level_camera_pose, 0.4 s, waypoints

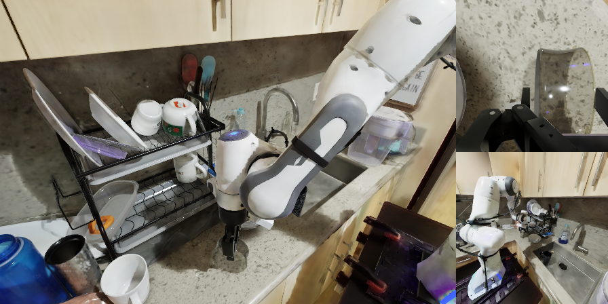R 5 557 395, -1 100 -9, -23 -9 -97, 66. Camera 633, -1 52 86, 100 2 0
R501639349499600491477491403066

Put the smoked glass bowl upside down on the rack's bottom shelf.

R501639349499600491479491403012
